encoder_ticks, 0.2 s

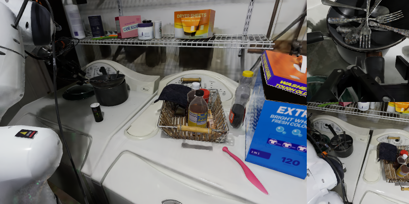R joints 33 35 29 -81 -55 83 -51, 513 395 159, 36 -63 -69, -86 -51 2, 56. Camera -18 -371 463, 74 45 -51, 49 -87 -6
2419,2451,2376,1126,1419,2997,1471,56

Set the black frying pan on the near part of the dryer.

2399,2451,2374,1078,1406,3047,1504,56
